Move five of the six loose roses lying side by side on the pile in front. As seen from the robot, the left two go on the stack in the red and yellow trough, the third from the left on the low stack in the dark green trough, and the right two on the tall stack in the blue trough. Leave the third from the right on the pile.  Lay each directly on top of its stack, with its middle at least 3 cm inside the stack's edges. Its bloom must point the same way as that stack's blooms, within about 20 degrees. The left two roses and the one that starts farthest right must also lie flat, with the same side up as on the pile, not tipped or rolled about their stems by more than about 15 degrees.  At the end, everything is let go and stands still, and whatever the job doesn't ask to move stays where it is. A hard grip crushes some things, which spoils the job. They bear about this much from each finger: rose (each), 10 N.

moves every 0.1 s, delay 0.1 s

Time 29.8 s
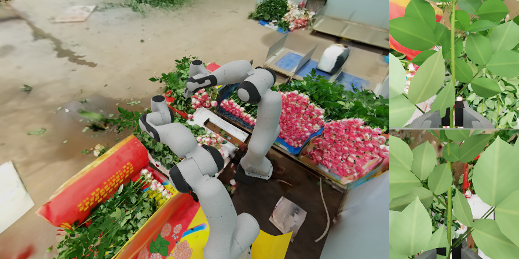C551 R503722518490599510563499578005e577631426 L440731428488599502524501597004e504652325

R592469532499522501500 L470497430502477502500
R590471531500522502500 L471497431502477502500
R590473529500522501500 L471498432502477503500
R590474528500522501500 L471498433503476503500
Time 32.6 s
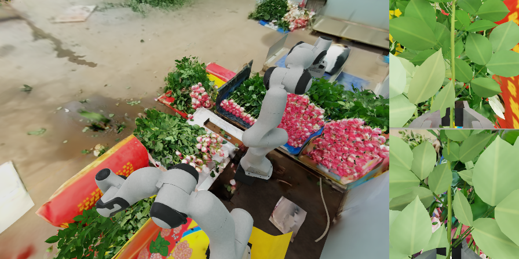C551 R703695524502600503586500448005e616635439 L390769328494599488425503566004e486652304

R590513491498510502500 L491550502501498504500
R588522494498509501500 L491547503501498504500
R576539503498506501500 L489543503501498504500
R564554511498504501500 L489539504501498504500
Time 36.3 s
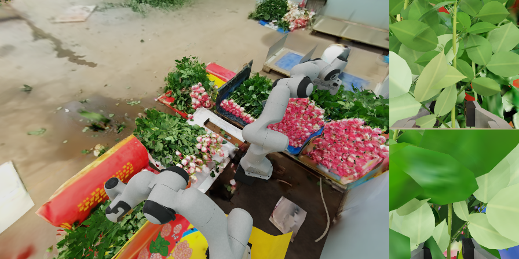C551 R739728524499600500577501436026e639662459 L388792329491599489424500565027e477665308

R499486498 L500487501
R498472497 L499475501
R492445494 L500452500
R485424492499499500500 L501433499
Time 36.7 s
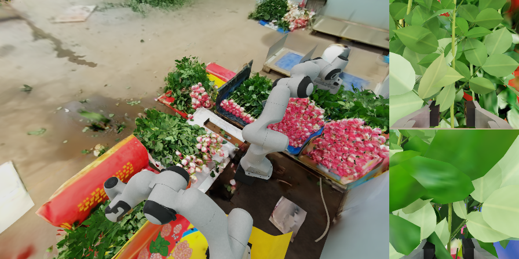C551 R739723523500600501577501436026e638659457 L387787329489599490423498564027e479662307

R464416495498496501500 L504419498
R447417499498494501500 L506411497498501498500
R425440508498490501500 L508409497497502498500
R409464512498488501500 L509411497497502497500
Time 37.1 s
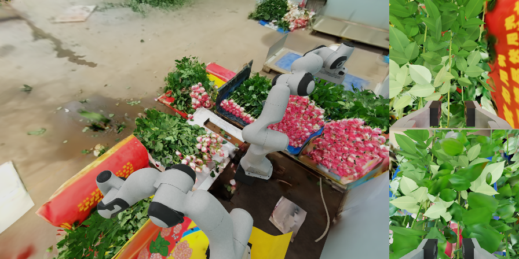C551 R728698524501600502582500442026e630649452 L386762330488599491423497564027e487650303

R398486515498487502500 L512414500499502495517
R396498515498486502500 L514416504501502494517
R398502514500486501500 L516421509504502492526
R400501513501486500500 L517424515507502490516
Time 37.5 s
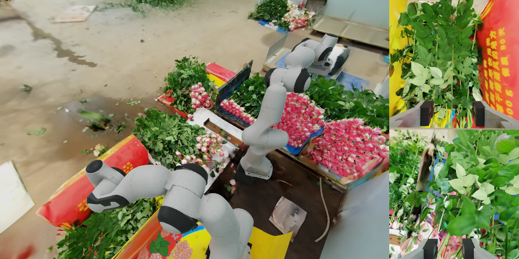C551 R702694530500600499590500456026e618639445 L388740330490599492423498564048e496641298

R400499513501487500500 L515440516508502491526
R400497514502487500500 L511455516507502492516
R401496513502486500500 L506476511504502494509
R403496513502486500500 L503491508502501495500
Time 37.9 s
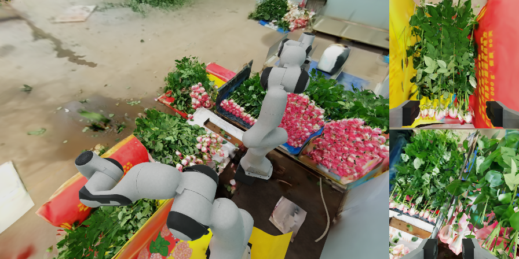C551 R666695537499600498597500475026e608631434 L393720333496600499423497564079e503635294

R404498510502486499500 L500499506501501495500
R405499508502486499500 L499501505501501496500
R405502502502485499500 L498501505501501496500
R405504498502485499500 L498501505501501496500
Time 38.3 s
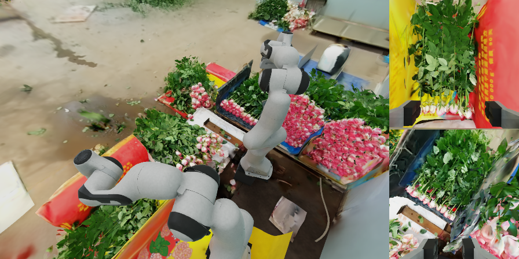C551 R634696541499600498600501494026e604628426 L394719334497600500423498564077e503635294

R406507492502485499500 L496501504501501497500
R408509487502485499500 L495501503
R410512480502484499500 L495501502
R411515476502484499500 L497501501
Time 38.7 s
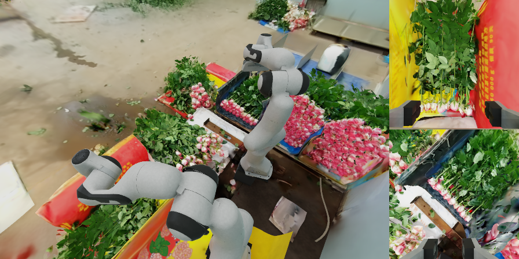C551 R602699538499600498599501515026e602626420 L393719335500600500423500564077e502635294

R414518469502484499500
R417520464502484499500
R421522458502485499500
R424524454503485499500
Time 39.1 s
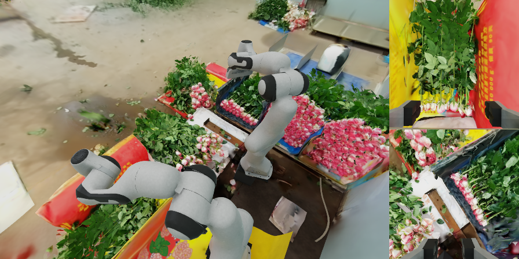C551 R573707527499600498593501536026e600625415 L392720335500600500424500564077e501636294

R428526449503485499500
R431528446503485500500
R435529442502486500500
R438530440502486500500
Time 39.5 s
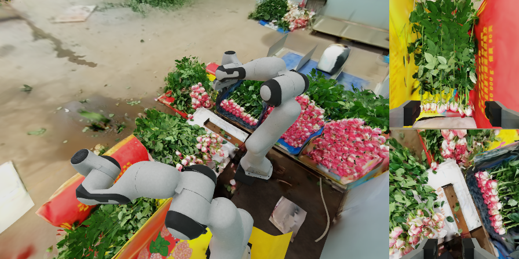C551 R549716510500600498584501555026e600624410 L392720335500600500424500564077e501636294

R439531439502487500500
R440531438502487501500
R439532439502487501500
R438532440502487501500
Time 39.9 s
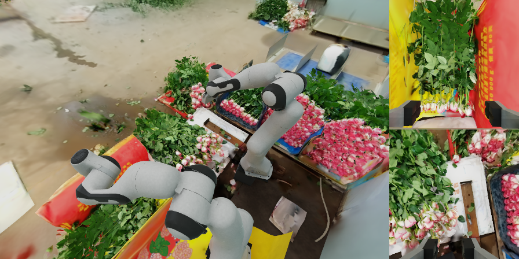C551 R529727488501600499571500570026e598624407 L392720335500600500424500564077e501636294

R437532441501488502500
R435533442500488502500
R433536444499488501500
R431538445499488501500
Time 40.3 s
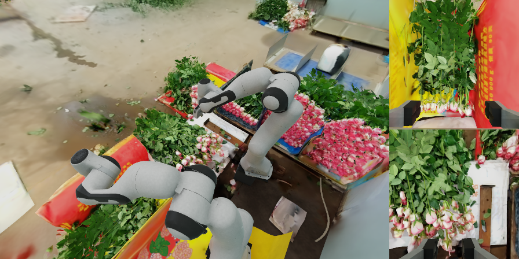C551 R512736467501600501557499582026e593624407 L392719335500600500424500564077e501636294

R431538449499489500500
R431537452499490500500 L502501499
R441530466499493500500 L502501499
R449524478499496500500 L502501499
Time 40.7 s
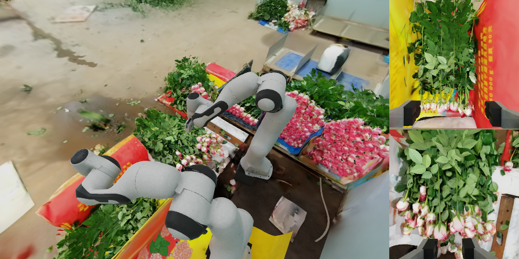C551 R495746447500600501542499591026e584626409 L393719335500600500424500564077e501636294

R464516495
R475509506
R482505512500504501500
R485502513500505501500
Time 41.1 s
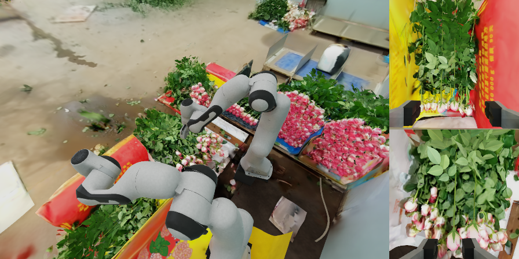C551 R490750443501600500539500592026e577627410 L393719335500600500424500564077e502636294

R487502512500505501500
R487502512500505500500
R489502511500504500500
R492503509
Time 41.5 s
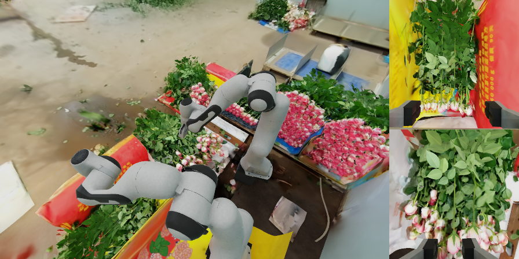C551 R488749444500600500541500591026e576628411 L393719335500600500424500564077e502636294

R496502505
R499501502
hold
R502498498
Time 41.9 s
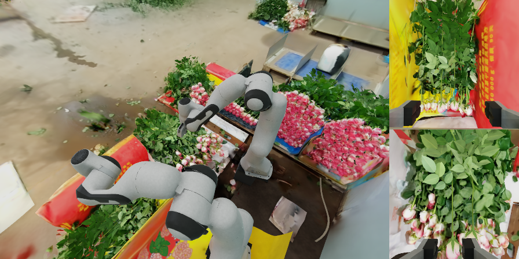C551 R486751446500600500543500590026e574629413 L393719335500600500424500564077e502636294

R502497498
R502497498
R502498498
R502498498
R502497498
R502498498
R502498498
R495505502501500501500
R487512505501500503500
R475523511502500505500
R464534516503500507500
R456544520503500508500
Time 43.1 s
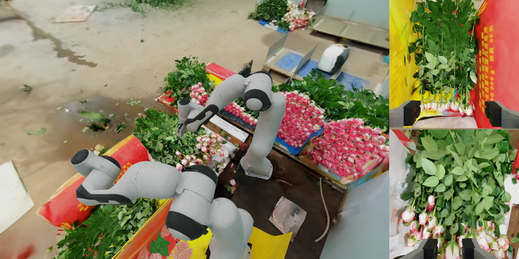C551 R483752448497600502542500591026e571631415 L393719335500600500424500564077e502636294

R453551522503500508500
R456555522503500507500
R459557520503500506500
R466557517502501505500
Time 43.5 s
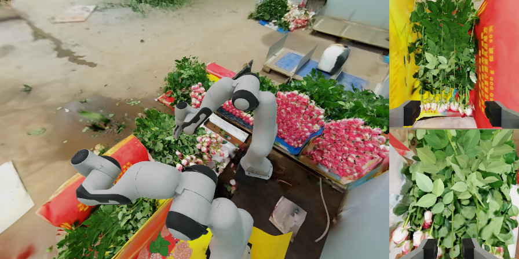C551 R473764452491600505542500591026e560638420 L393719335500600501424500564077e502636294

R472557514502501505500
R479553511502501504500
R484550509502500503500
R488544507501500503500
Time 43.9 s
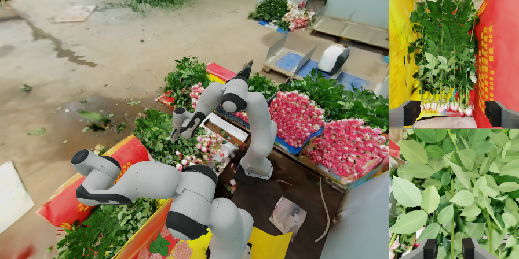C551 R468777454489599505542500591026e550646425 L393719335500600501424500564077e502636294

R489538506501500503500
R491527506501500503500
R492519506501500503500
R493512506502500503500
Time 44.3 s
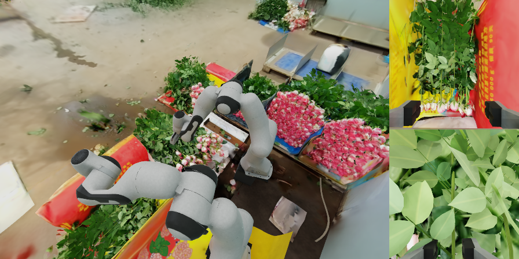C551 R467785454489599505542500591026e546651426 L393719335500600501424500564077e502636294

R494509506
R495508506
R495508505
R496508504
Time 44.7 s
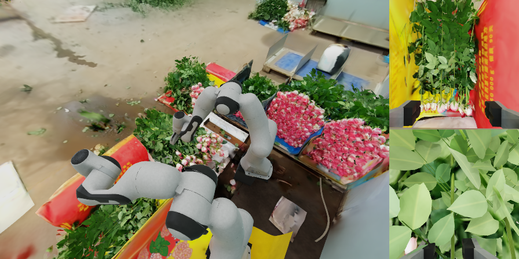C551 R466785455487599506542500591026e545652427 L393719335500600501424500564077e502636294

R497507503
R498505501
R499502501
R499499500500501500481
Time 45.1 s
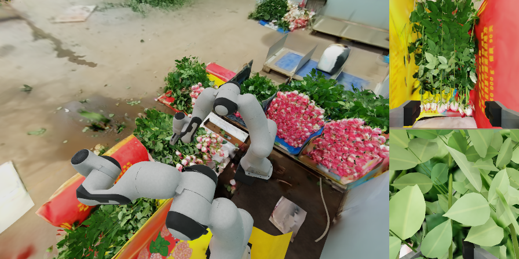C551 R465787456486599507542500591026e543654427 L393719335500600501424500564077e502636294

R500498500500501500481
R501497500500500499494
R501498499
R502498499
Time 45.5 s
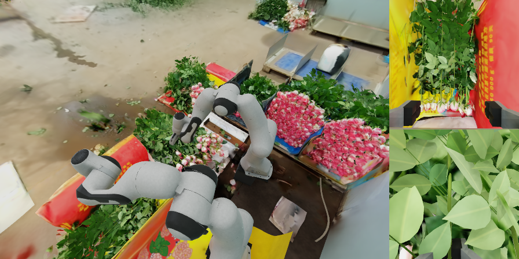C551 R465787456486599507542500591004e543653427 L393719335500600501424500564077e502636294

R502498499
R502498500
R502498500
R502486500
R502474500
R502452500
R503433499
R504418497
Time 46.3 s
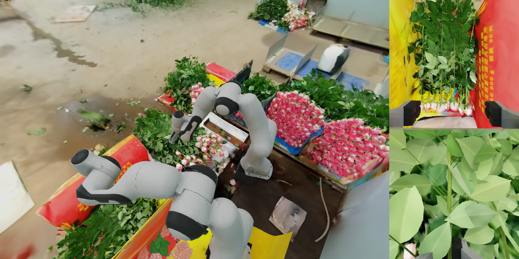C551 R464779457487599508542499591004e547649425 L393719335500600501424500564077e502636294

R508409495
R511407493
R514408493
R515416493497499500500
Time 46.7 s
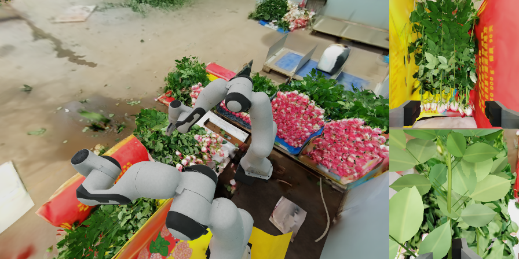C551 R462753457487599509544497590004e559638420 L393719335500600501424500564077e502636294

R515424493497498500500
R513442494497498500500
R511458494497497500500
R508477495497497500500
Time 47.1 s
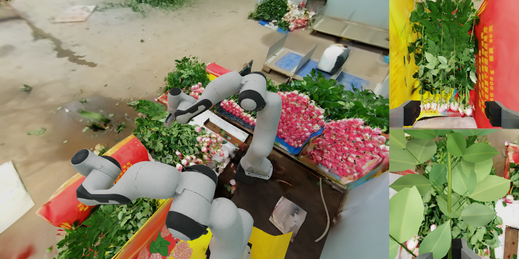C551 R464732457487599509544498590004e569631415 L393719335500600501424500564077e502636294

R506491496497497500500
R505499496497497500500
R504502496497497500500
R504502496497497500500
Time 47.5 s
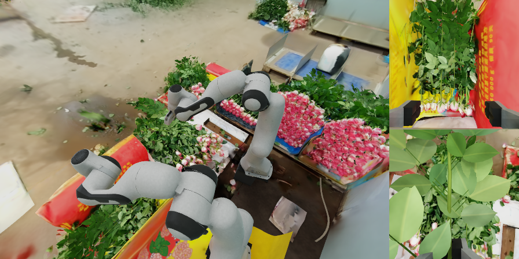C551 R464729457487599509544498590004e572630414 L393719335500600501424500564077e502636294

R504502496497497500500
R504501498498498500500
R504501499
R503500499
